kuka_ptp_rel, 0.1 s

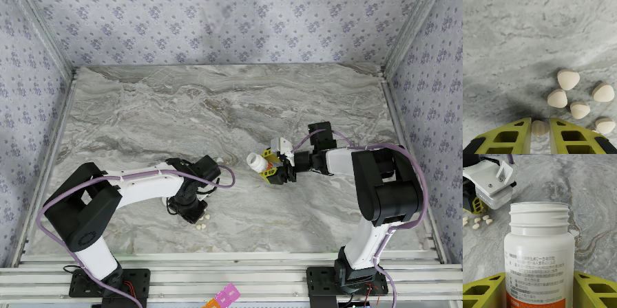R joints 9 102 44 -1 -66 -56, 298 -101 85, 6 94 -35, 100 -7 -1, 42. L joints -49 98 53 -46 0 -10, 183 108 14, -1 1 -100, -59 -80 0, 11. Camera -164 -15 963, 50 0 -87, -1 -100 -1

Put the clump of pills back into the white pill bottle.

R: GRIP(0.0)
L: PTP_REL {A1 0.95, A2 0.12, A3 3.64, A4 -1.30, A5 2.24, A6 1.37}
L: GRIP(0.5)
